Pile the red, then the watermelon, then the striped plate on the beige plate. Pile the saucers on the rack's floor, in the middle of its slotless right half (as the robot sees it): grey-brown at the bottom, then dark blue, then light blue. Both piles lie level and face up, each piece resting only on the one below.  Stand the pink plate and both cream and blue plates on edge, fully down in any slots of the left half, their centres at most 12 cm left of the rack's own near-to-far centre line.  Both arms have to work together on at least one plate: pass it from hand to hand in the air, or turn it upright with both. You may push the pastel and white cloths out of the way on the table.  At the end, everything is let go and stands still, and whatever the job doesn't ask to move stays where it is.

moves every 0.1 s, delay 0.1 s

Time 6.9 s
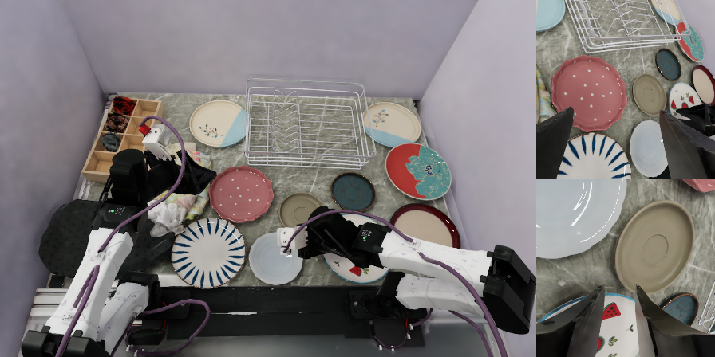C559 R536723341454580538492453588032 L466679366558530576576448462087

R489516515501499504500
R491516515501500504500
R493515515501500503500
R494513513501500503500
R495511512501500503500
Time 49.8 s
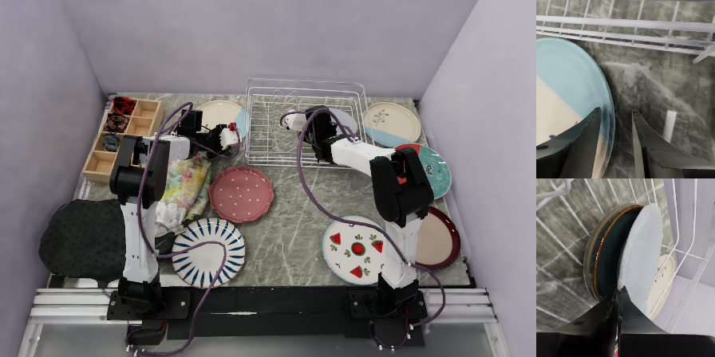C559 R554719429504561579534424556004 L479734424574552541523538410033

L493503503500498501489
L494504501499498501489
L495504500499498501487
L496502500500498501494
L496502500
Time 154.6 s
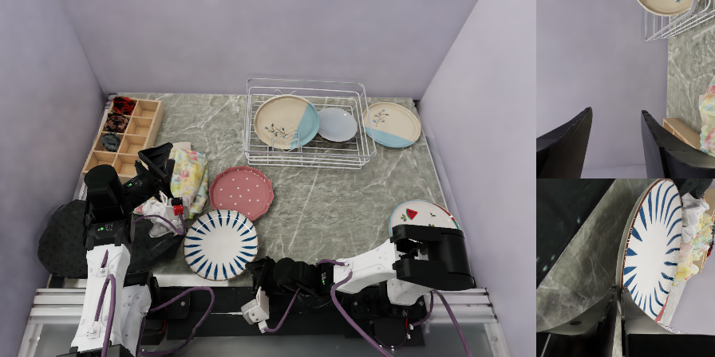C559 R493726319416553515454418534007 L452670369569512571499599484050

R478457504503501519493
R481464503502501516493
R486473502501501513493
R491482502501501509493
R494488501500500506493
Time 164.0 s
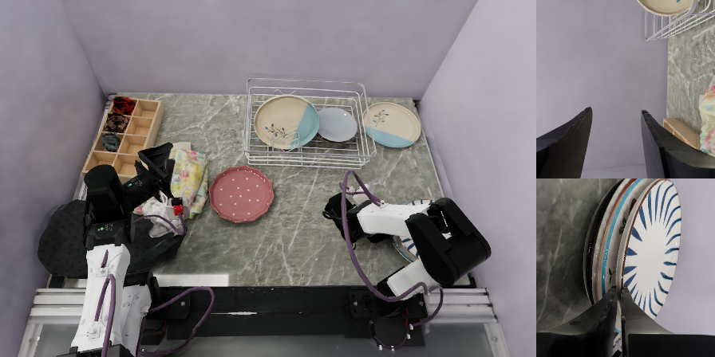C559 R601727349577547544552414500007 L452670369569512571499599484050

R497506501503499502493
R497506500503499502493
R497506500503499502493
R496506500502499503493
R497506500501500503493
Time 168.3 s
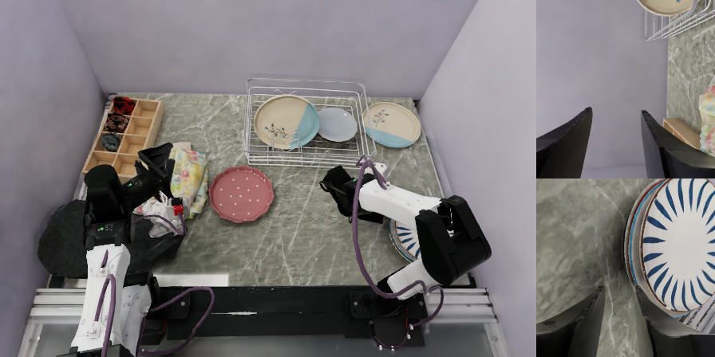C559 R591722361569560539570454446031 L452670369569512571499599484050

R516481548535525519500
R518480551536524519500
R521479553537524519500
R524479554538523519500
R526478556539522519500
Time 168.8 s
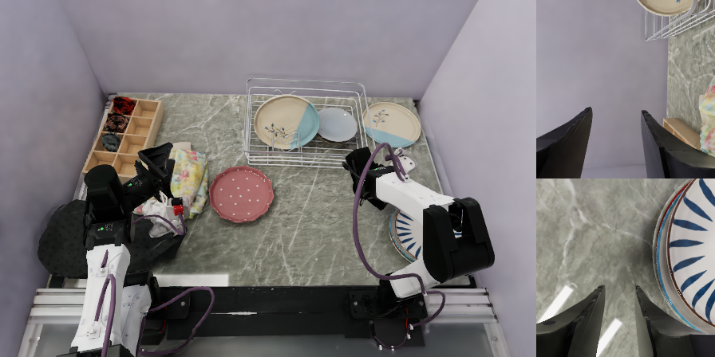C559 R595723376564565541556497418031 L452670369569512571499599484050

R529478557539521519500
R532479557539520519500
R534482556538519519500
R536487555537518518500
R537489554537516518500
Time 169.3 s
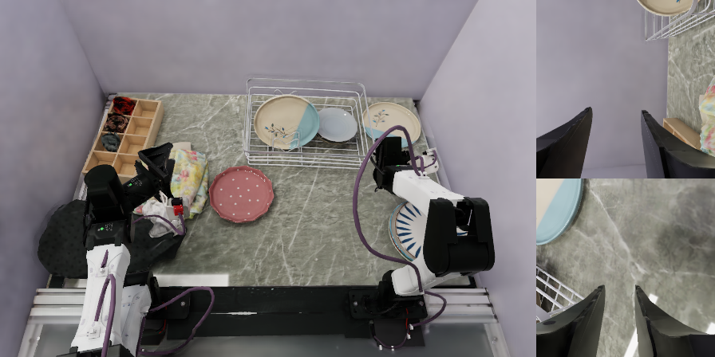C559 R604720395557561555530547417031 L452670369569512571499599484050

R538491553536514517500
R539490552535512515500
R537493547530511512500
R535495541525509509500
R531498532517508504500
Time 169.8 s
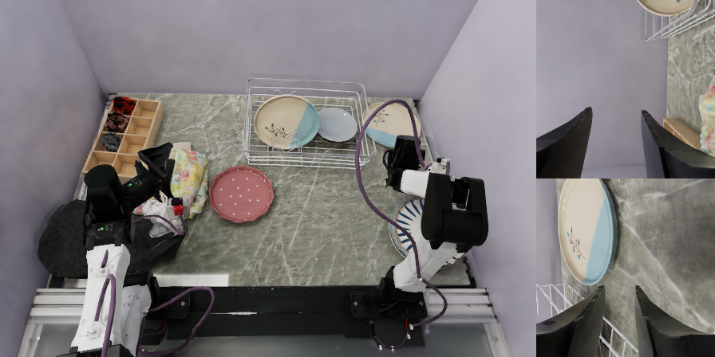C559 R613726411551555566506574433031 L452670369569512571499599484050

R529499527511507501500
R525490522508506498500
R522483517507506496500
R521479512507506495500
R521480509506506495500
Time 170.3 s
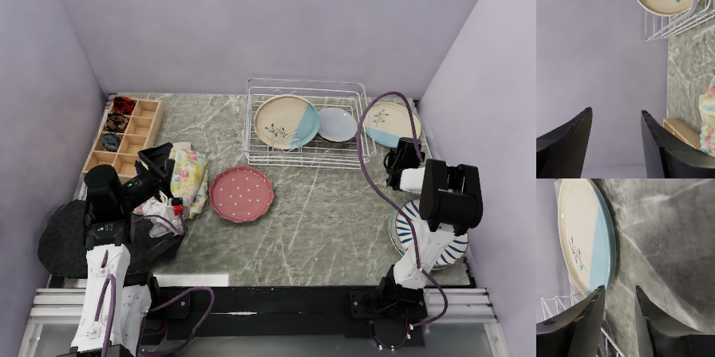C559 R615731415550554568501578437031 L452670369569512571499599484050

R521481508505506495500
R521483507504506495500
R519485506503506495500
R515489503502505496500
R509496499500503497500
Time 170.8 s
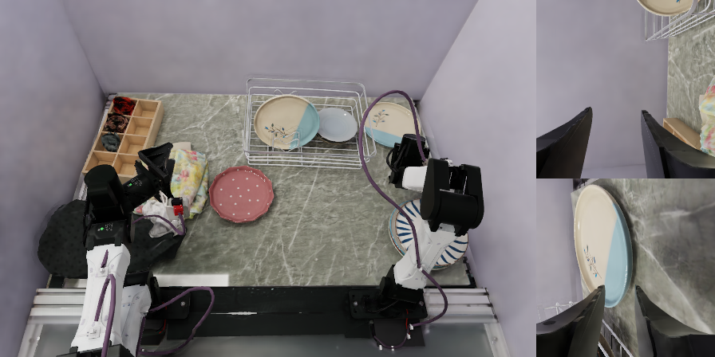C559 R619726418554550568500581441031 L452670369569512571499599484050

R504500498
R502501498
hold
hold
hold
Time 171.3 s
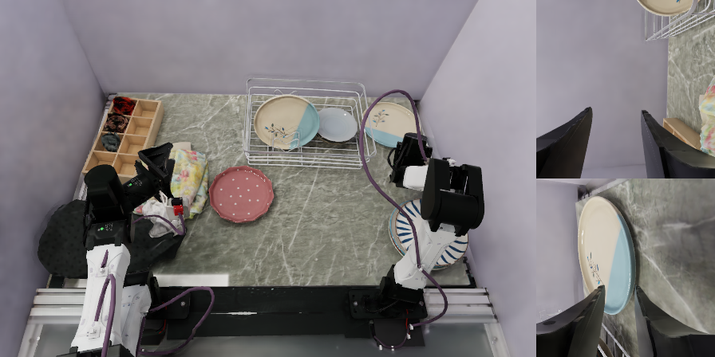C559 R620726418556549567501581441031 L452670369569512571499599484050

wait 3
R500505505
R500510511501500500500
R501517517
R501522521
R500521522500500500500
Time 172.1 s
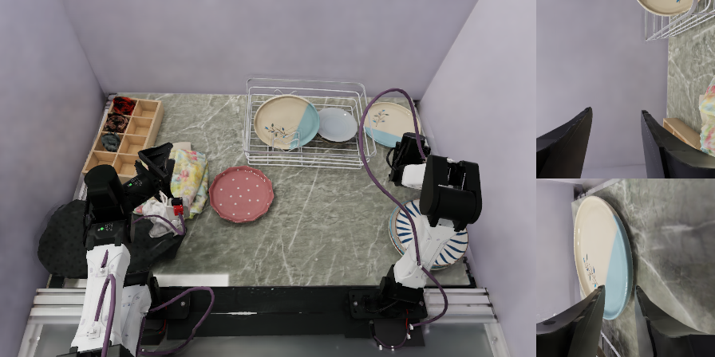C559 R621731421556550566501580440031 L452670369569512571499599484050

R499516524
R498511522
R497509519
R497508511
R495507505
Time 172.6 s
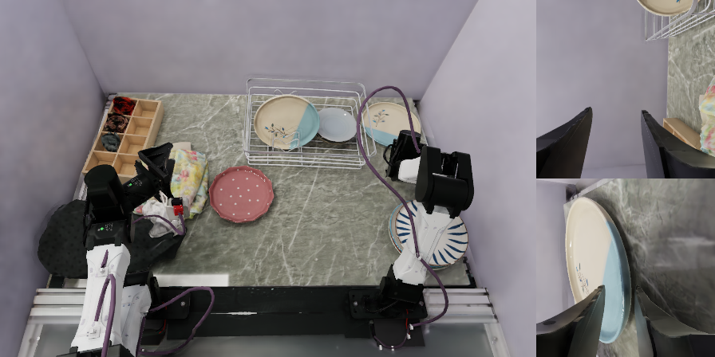C559 R623735428557548567501581441031 L452670369569512571499599484050

R494508501
R494508500
R494508500
R494510499498499501490
R494512498498499501490
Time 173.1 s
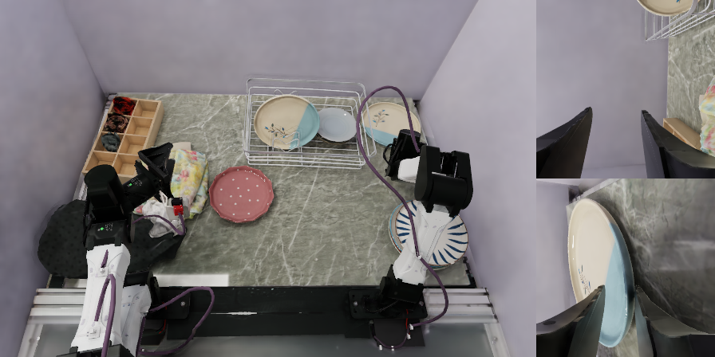C559 R623735429557548567501581442030 L452670369569512571499599484050

R494511498498499501488
R494508498498499501495
R494507498
R494506498
R494506498
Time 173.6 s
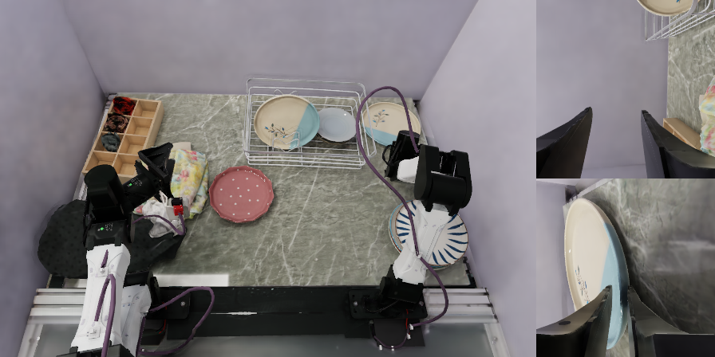C559 R623737429557548567501581441017 L452670369569512571499599484050

R494506498
R494506498
R494506498
R495506498
R495506498
R496506498
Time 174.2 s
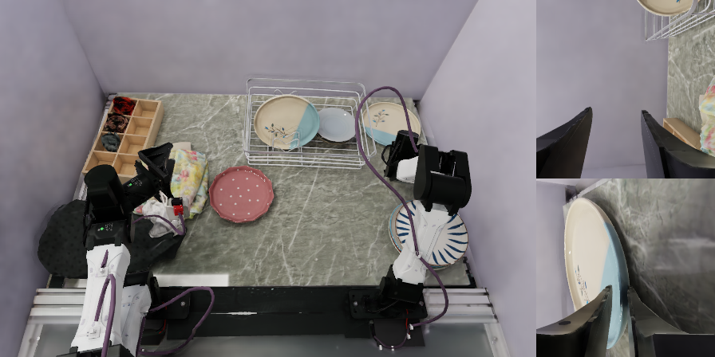C559 R622737429557548566501581441017 L452670369569512571499599484050

R496506498499498501491
R496506498499498501491
R497504498499499501494
R499503498
R499502498
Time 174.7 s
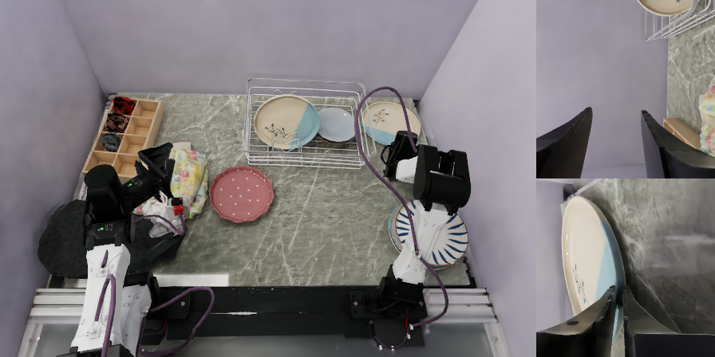C559 R622737429557548566501581441010 L452670369569512571499599484050

R499503498
R499502498499499501490
R499503498499499501490
R499502498499499501491
R499502498
R499502498
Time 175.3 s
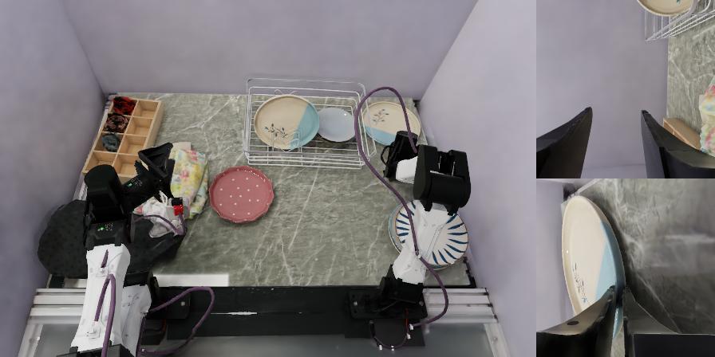C559 R622737429557548567501581441009 L452670369569512571499599484050

R499502498
R499502498
R499502498
R500502498
R500502498
R500502498
R500502499
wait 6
R502488503503501500491
R502476506506501499492
R504460508509501499492
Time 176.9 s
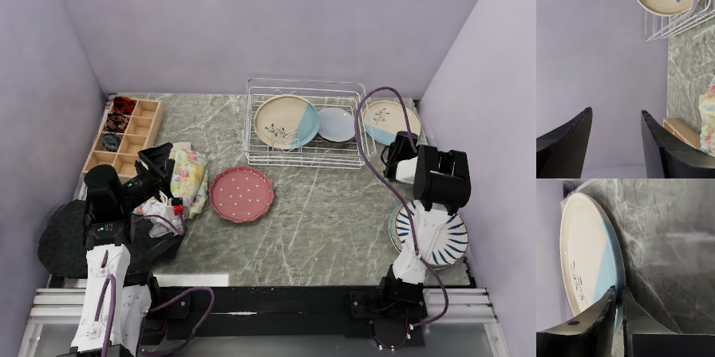C559 R621737429556549567501581441009 L452670369569512571499599484050

R506445510513502499492
R510427510517503498492
R513410513521504497492
R519397510523505496492
R525387509525507494492
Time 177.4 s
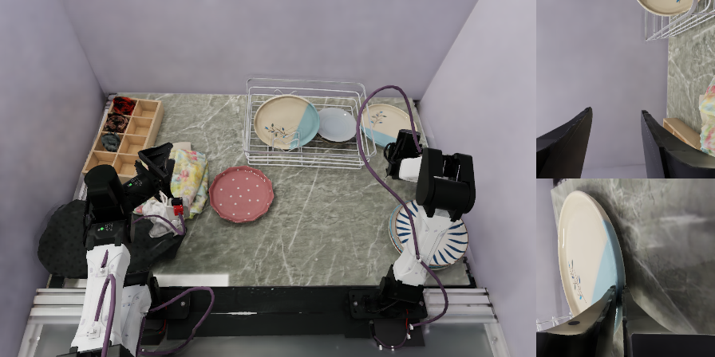C559 R618735425550556566500576435009 L452670369569512571499599484050

R530379508528508493492
R533373510530508491492
R532376514532508491492
R529383516532507490492
R525397521531507490492
